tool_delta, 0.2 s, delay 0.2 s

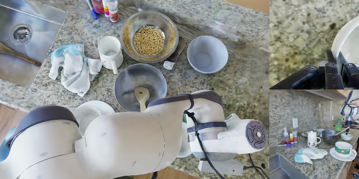R 230 915 68, -17 98 2, -98 -18 11, 7. Camera 1145, 0 96 28, 100 0 0

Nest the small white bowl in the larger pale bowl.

R521459452500499508493
